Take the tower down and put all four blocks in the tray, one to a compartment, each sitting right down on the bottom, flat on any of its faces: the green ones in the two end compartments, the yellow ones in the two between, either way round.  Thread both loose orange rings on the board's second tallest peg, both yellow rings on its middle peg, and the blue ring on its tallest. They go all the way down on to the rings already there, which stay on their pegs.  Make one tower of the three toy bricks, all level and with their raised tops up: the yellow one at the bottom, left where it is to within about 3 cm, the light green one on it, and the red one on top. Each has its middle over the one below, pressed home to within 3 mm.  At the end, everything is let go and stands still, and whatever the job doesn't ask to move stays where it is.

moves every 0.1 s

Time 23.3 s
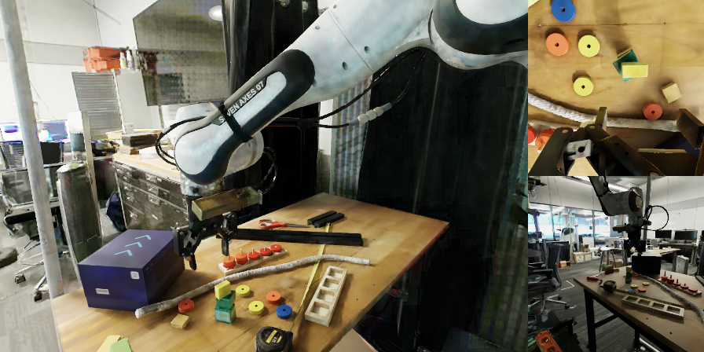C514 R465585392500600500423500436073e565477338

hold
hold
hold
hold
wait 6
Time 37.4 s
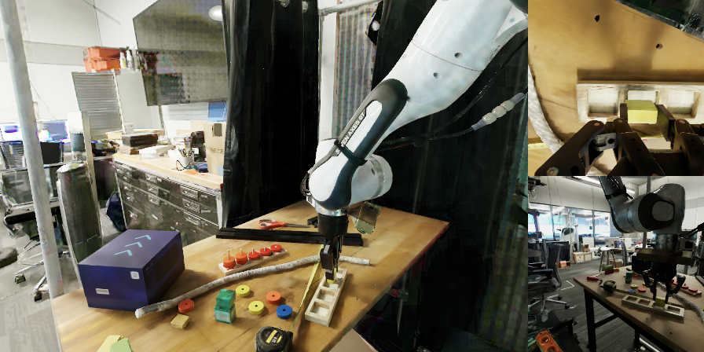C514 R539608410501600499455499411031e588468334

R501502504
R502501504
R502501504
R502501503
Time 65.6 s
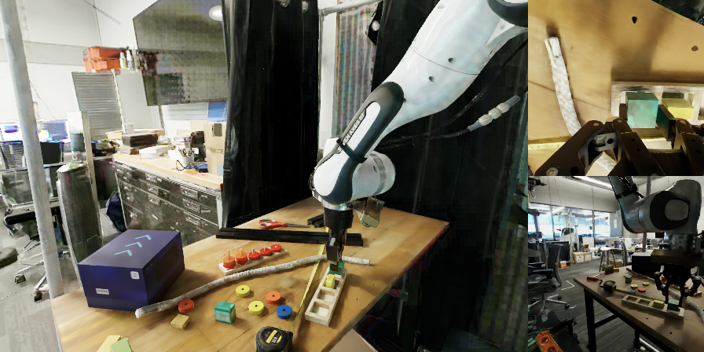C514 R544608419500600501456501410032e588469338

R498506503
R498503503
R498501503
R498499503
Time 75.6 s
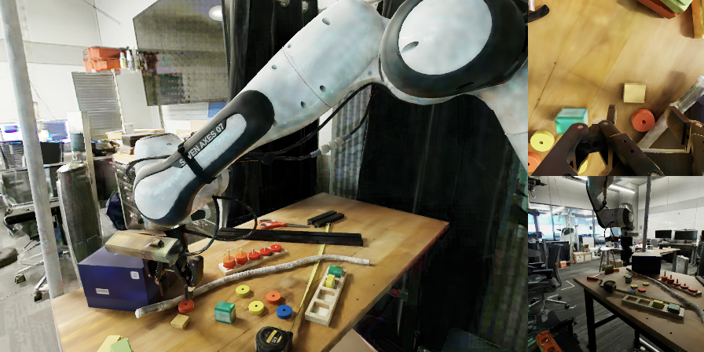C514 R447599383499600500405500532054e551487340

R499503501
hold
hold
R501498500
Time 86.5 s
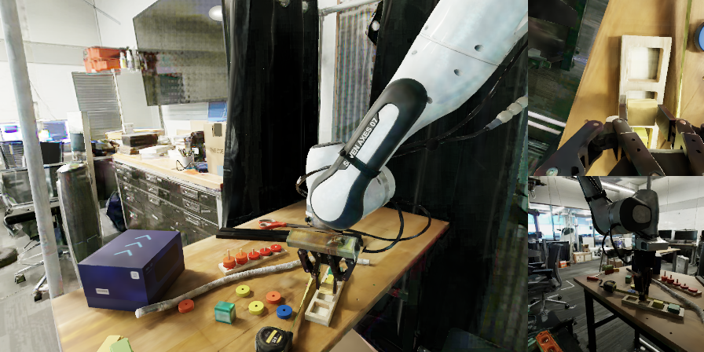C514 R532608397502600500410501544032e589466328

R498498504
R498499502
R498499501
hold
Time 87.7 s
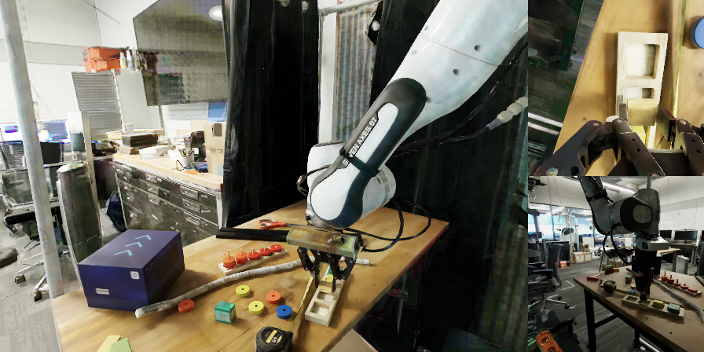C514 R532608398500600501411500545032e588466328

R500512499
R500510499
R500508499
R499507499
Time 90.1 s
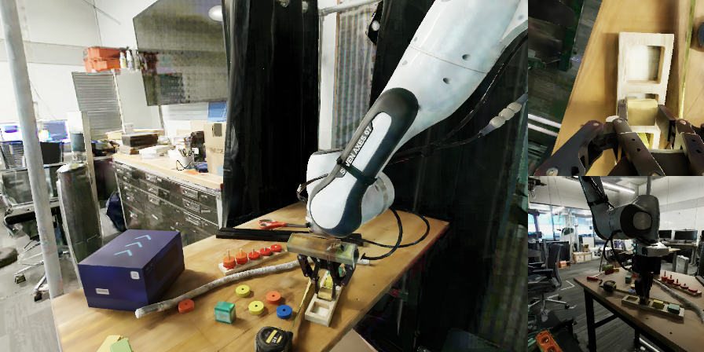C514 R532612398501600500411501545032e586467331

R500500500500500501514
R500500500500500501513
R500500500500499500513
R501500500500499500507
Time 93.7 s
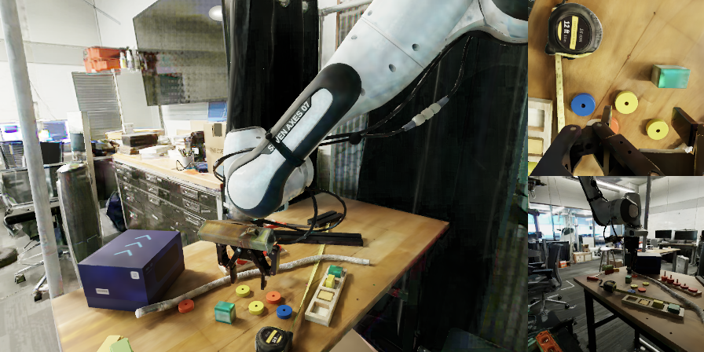C514 R485598388497600500405497531063e574471332

R472506497500501496500
R476505498500501496500
R478504498500501496500
R481503498500502496500
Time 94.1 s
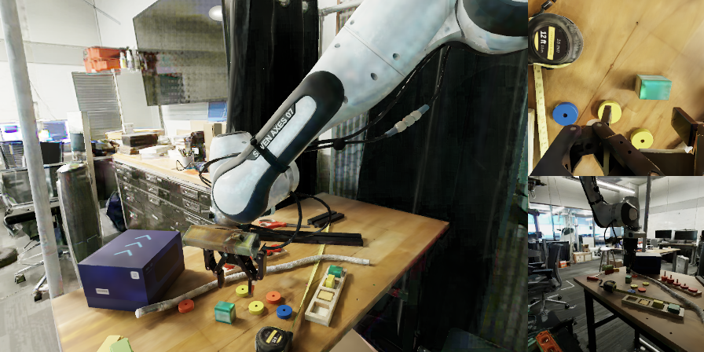C514 R478600387496600500405497530063e569473335

R485502499501502496500
R487502499501502495500
R488502499501502495500
R488501498501502496500
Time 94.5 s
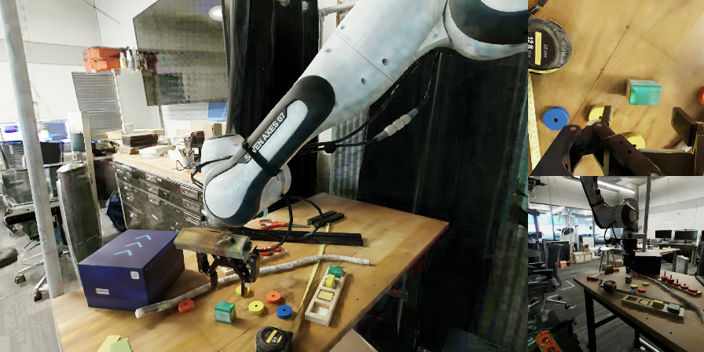C514 R475601387497600500405497530063e567475336

R488501498501502496500
R492501499501502496500
R495500499501502496500
R497500500500502496500
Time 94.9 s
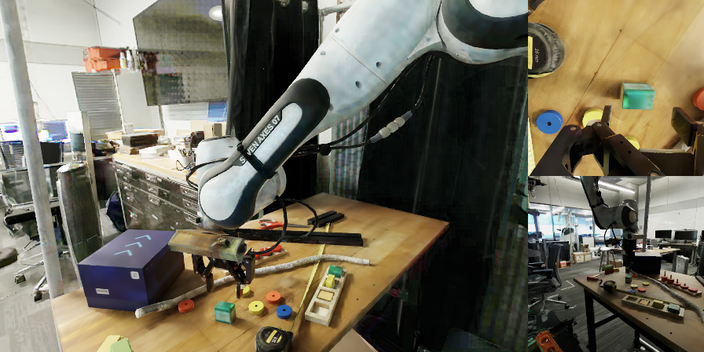C514 R473601386497600500404497529063e566475336

R498499500501502496500
R498499500501502496500
R499498500501502496500
R498499500500501497500
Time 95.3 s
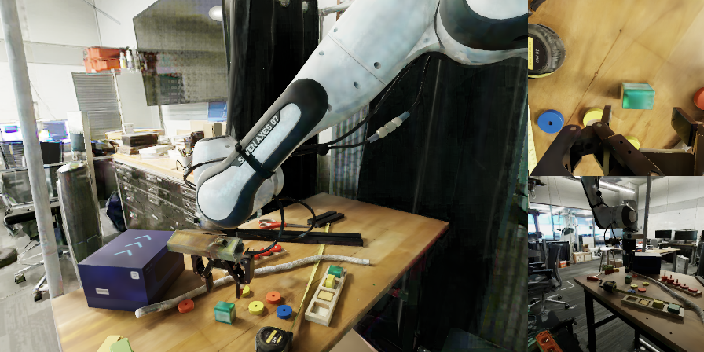C514 R473601386499600500405499530063e565476336

hold
hold
hold
hold
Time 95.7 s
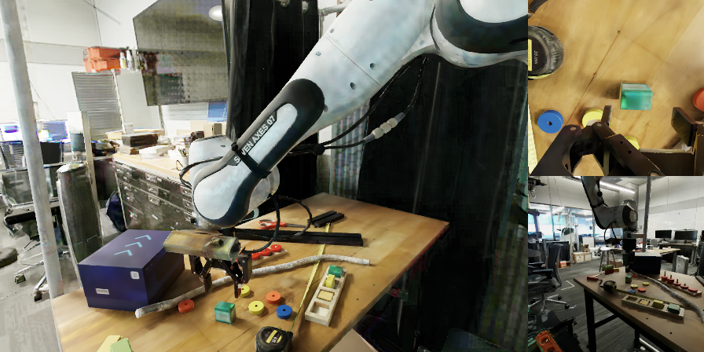C514 R472601386500600500405500531063e564476337

hold
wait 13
R499505498
R498512497500501500500
R498512497
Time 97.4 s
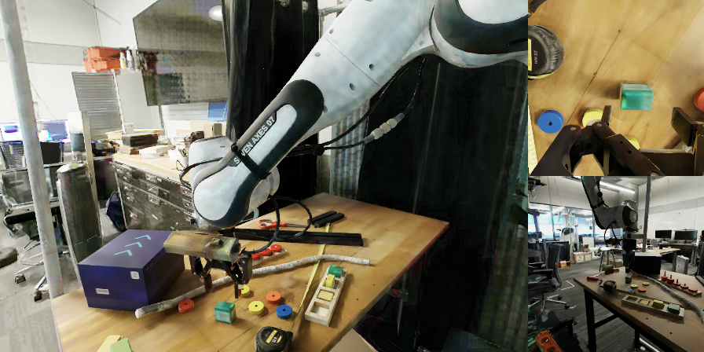C514 R472601386501600500405501531063e564477337

R498517498
R497519499
R497520500
R496520501
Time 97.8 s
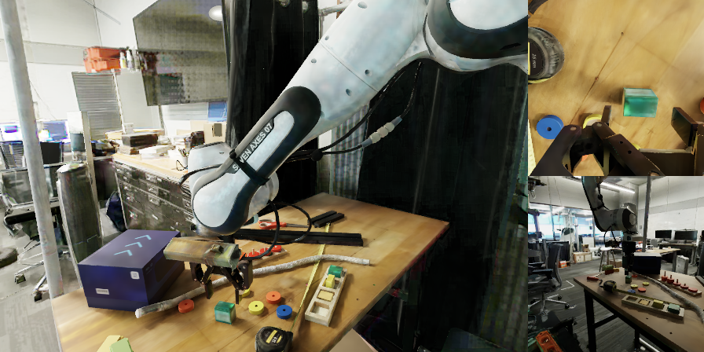C514 R472604385502600499405502530063e563477337

R496519501
R496518502
R496515501
R497512501
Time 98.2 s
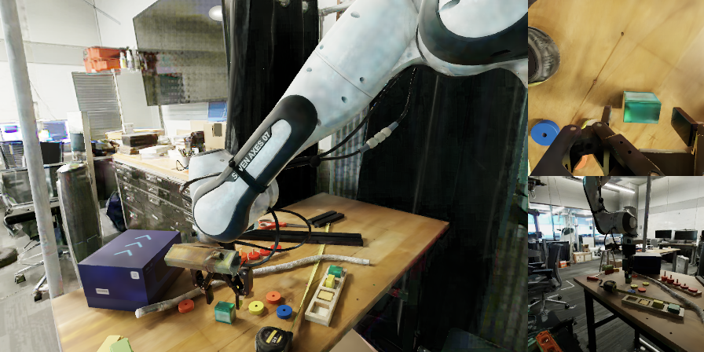C514 R472608385502600499405502530063e561479339

R499511500
R499509500
R499508500
R498507500
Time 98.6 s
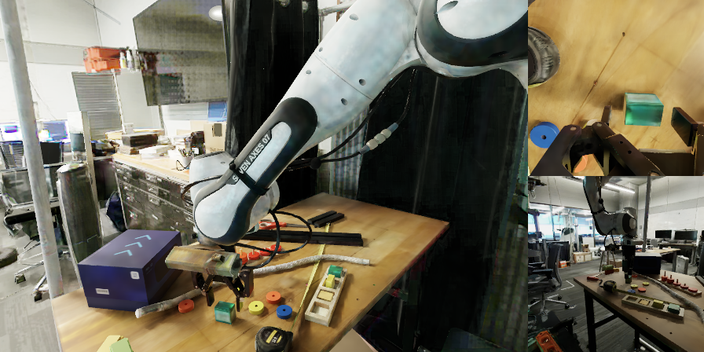C514 R472609385502600499405502530063e561479339

R497506501
R498506500
R498504500
R499502500
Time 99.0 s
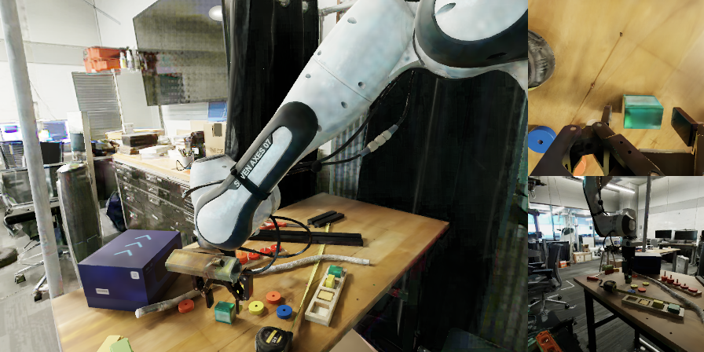C514 R472610385500600500405501531063e560479339

hold
hold
hold
R500499501500500500460
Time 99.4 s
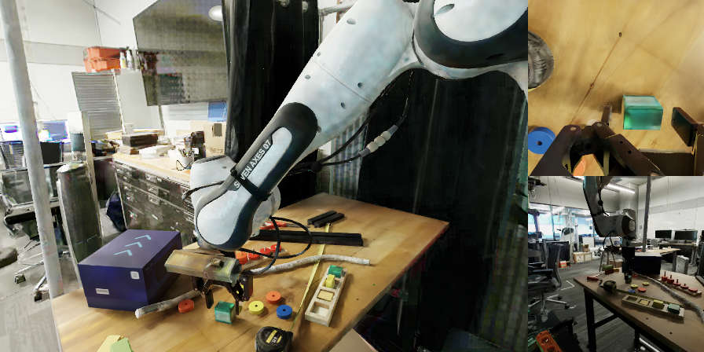C514 R472611385500600500405500532062e560479339

R500499501500500500460
R500499501500500500460
R500499500500500500460
R500499500500500500460
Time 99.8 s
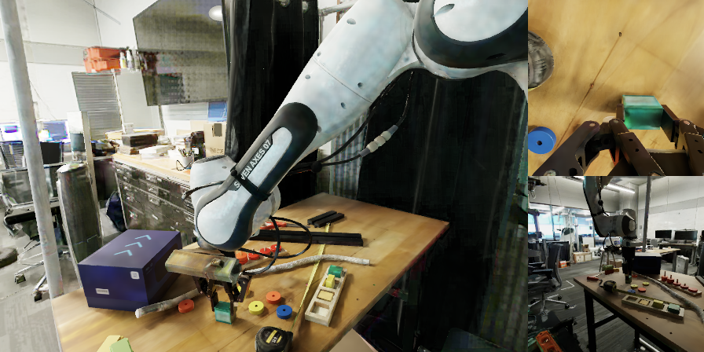C514 R472611385500600500405500532037e560479339

R500499500500500500463
R500499500500500500463
R500499500500500500463
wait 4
R501493500
R503487499
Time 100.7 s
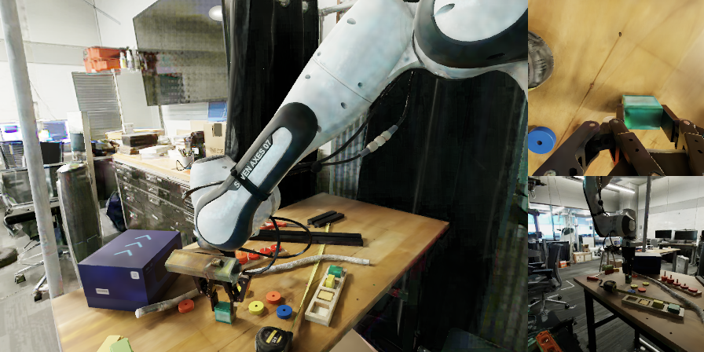C514 R472610385500600500405500532037e561479339

R512479499500491500490
R522473500500483500490
R537473499500477499490
R550474498499474498490
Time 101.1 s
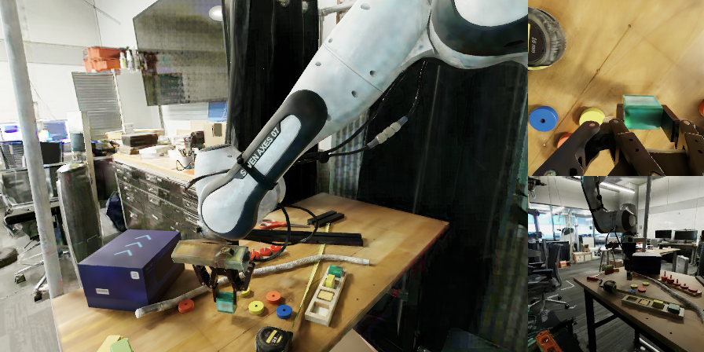C514 R475604387499600502402498519037e565476337

R547480496498479498490
R543486493498478498490
R536490491497476498490
R533494490497472499490
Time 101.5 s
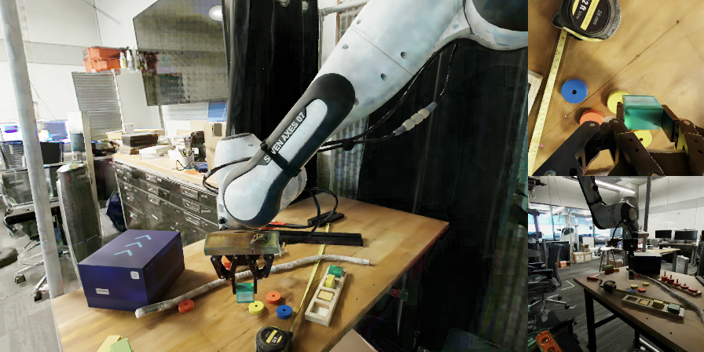C514 R484601388500600503400500500037e571472334

R533495490497471499490
R534496492497470499490
R535496492497470500490
R536496493497470500490
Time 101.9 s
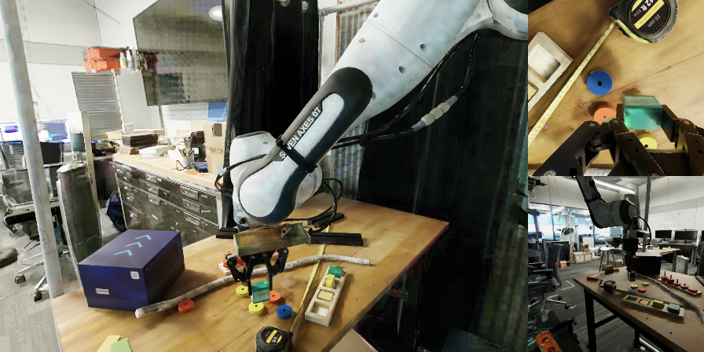C514 R494600387502600502405502469037e577470331

R537496493498470501490
R536496494498471501490
R535497494498471502490
R534498494498470502490
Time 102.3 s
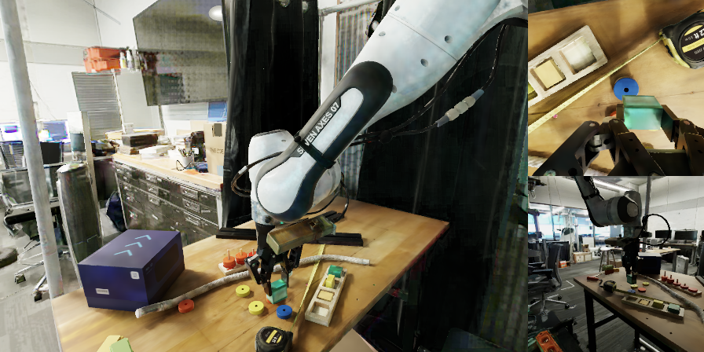C514 R502600387502600501416502446037e581468328

R533499495499470502490
R533500496499470502490
R533500497499471502490
R533501498499476503490
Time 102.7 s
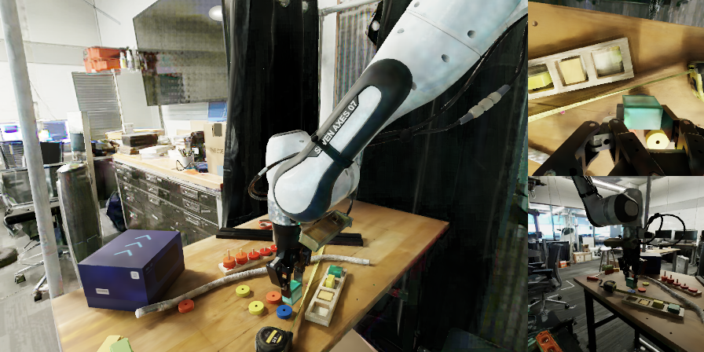C514 R512601386503600500437502422037e586466325

R532502498499481503490
R529502498499486503490
R525502497500489502490
R520501497500492502490
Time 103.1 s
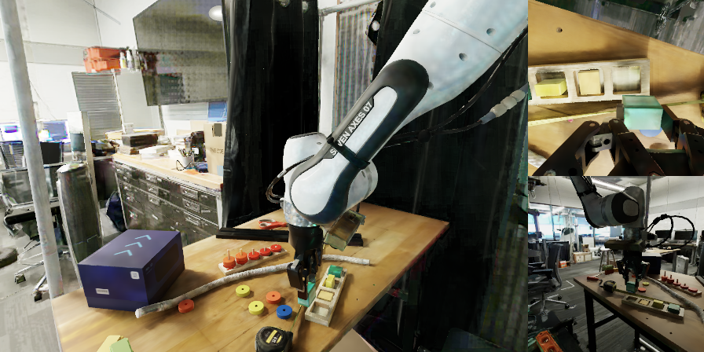C514 R519602386502600500447501415037e589465323

R516500498500493502490
R514500499500494503490
R513500500500494503490
R513500500500495503490
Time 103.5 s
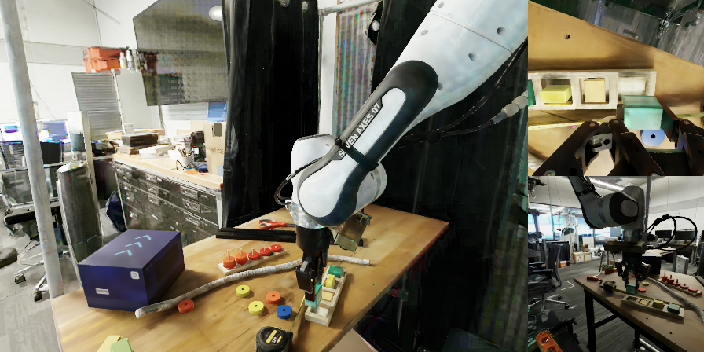C514 R523603386502600500451501413037e590465322

R512500499499495502490
R509499499499496502490
R506498499500497502490
R504498499500498502490
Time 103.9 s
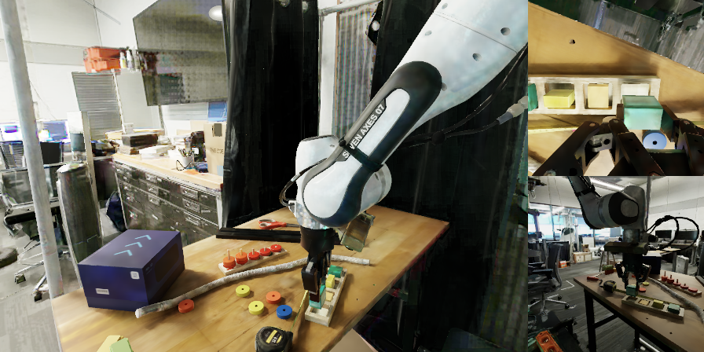C514 R526603386502600500454501411037e591465322

R503498499500498502490
R503498499500498502490
R502498499500498502490
R502498499
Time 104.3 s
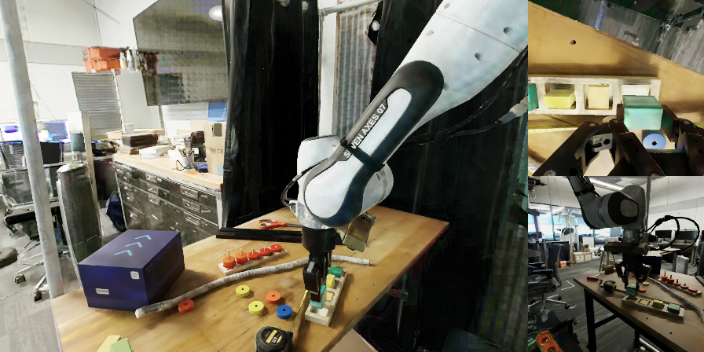C514 R526603386502600500455501411037e591465321

R501498499
hold
hold
hold
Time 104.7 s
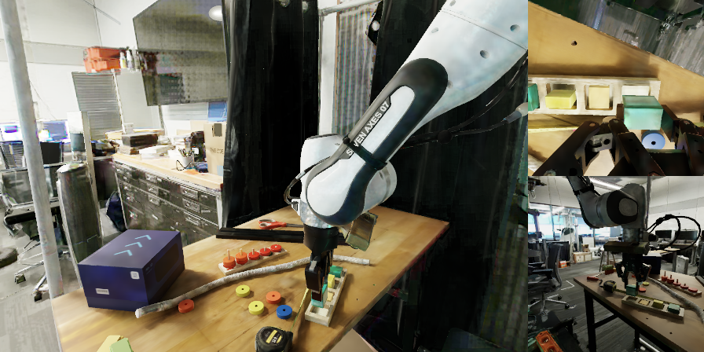C514 R527603386500600500455501410037e592465320

hold
hold
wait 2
R501503501
R501505500
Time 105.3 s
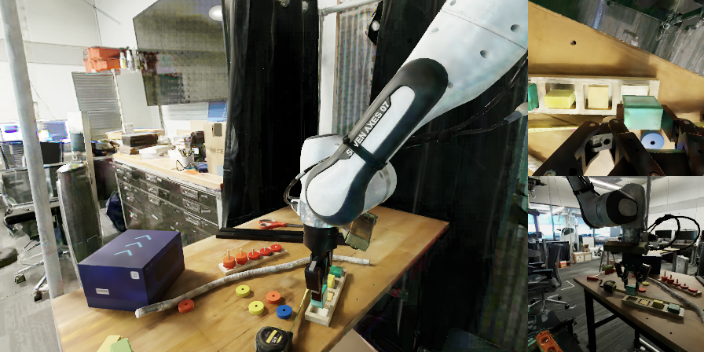C514 R527603385500600500456501410037e592465320

R502506500
R502508499
R501507500
R500506500
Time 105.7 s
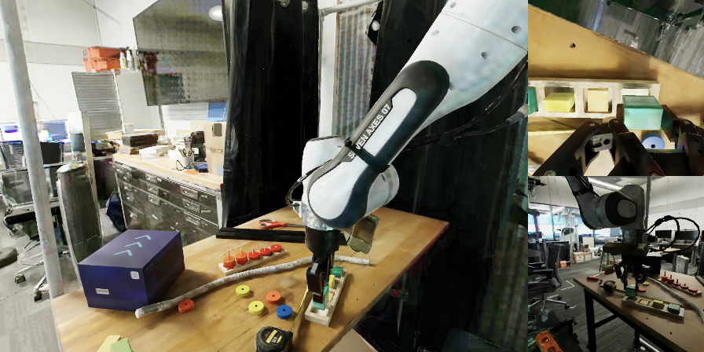C514 R527604385500600501455501411037e592465320

R499505501
R499505501
R499505501
R499505501
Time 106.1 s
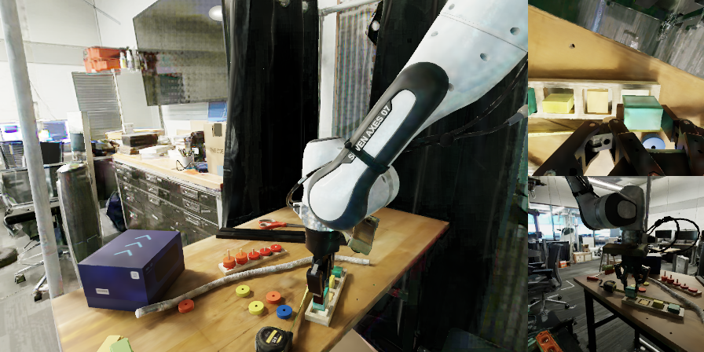C514 R527604385500600501455501411037e592465320

R499504501
R499503502
R499501502
R499500502
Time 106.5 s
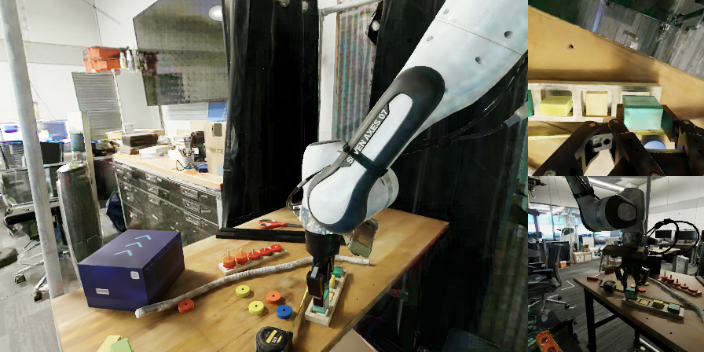C514 R527606385500600500455500411037e591465321

R499499502
R499499502
R499499502
R499500502
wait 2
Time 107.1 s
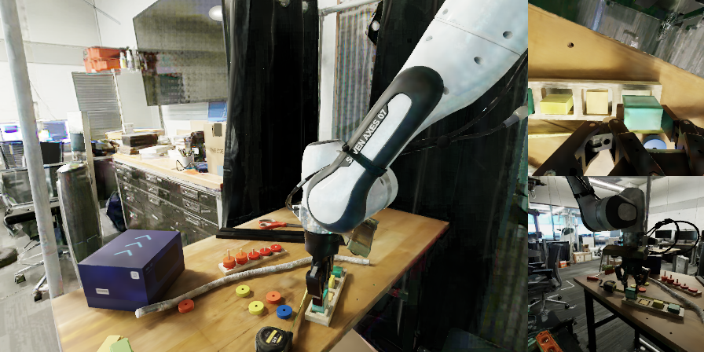C514 R527606385500600500455500411037e591465322

R500501500
R500502500
hold
hold
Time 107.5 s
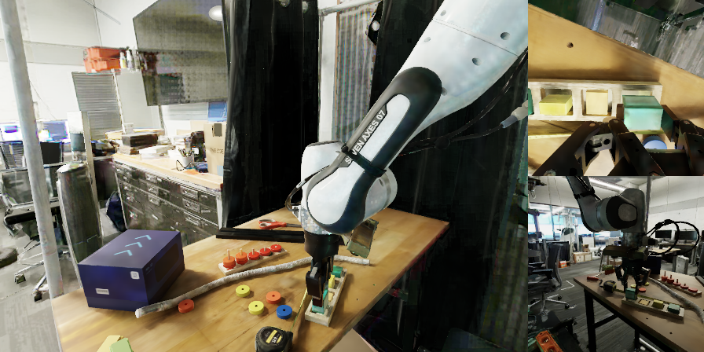C514 R527606385501600500455500411037e591465322

hold
R500501501
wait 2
R500501500
R500501500
R500501500
R500501500
R500501499
R500501499
R500501500
R500502499
hold
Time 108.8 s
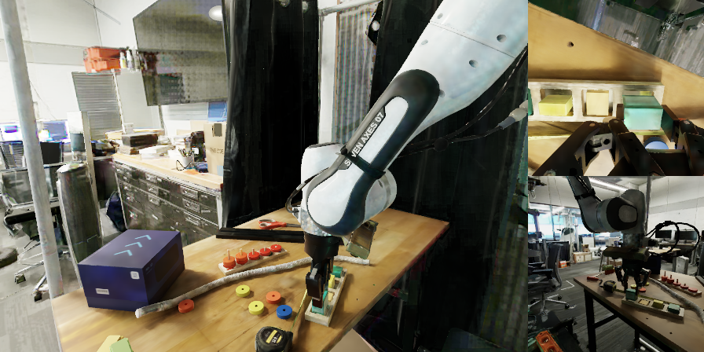C514 R527607385500600500455500410037e590465323

hold
R500501499
R500501499
hold
R500501499
R500501499
R500502499
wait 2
R501503500
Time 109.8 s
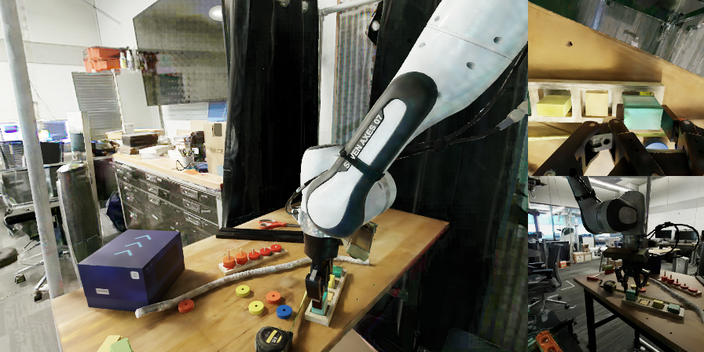C514 R527608385501600500456500410037e589465323

R500505500
R500506501
R500507501
R501507500
